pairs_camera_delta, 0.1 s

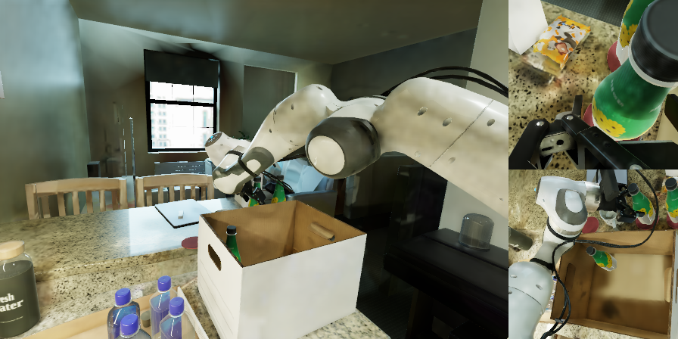R 4 134 996, 40 67 63, 75 15 -64, 79. Camera 549, 4 -98 -19

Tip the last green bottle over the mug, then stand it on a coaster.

position x=-1 y=+1 z=-5 rotation rx=-0.7 ry=-0.5 rz=+0.2 grip=+3
